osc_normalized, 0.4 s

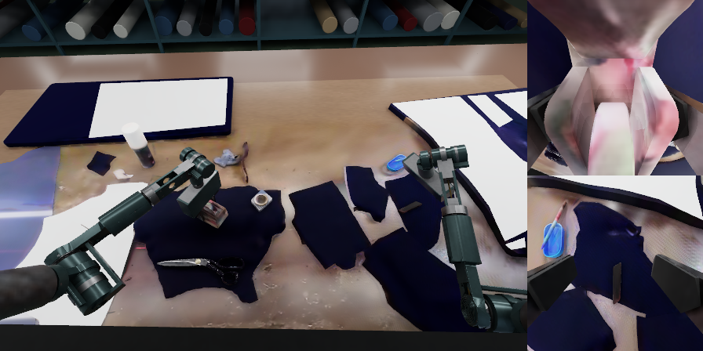R 626 -557 141, 29 -54 -79, -89 -46 -1, 80. L 565 212 61, -1 0 -100, 88 -48 -1, 62. Base. Head 0 52. Camera 111 1 844, 62 1 -79, 2 -100 0

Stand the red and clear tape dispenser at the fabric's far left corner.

[0.000, 0.000, 0.000, 0.000, 0.000, 0.000, -0.98, 0.134, 0.475, 0.195, 0.003, -0.009, 0.002, -0.19, 0.002, 0.001, -0.002, 0.000, 0.000]
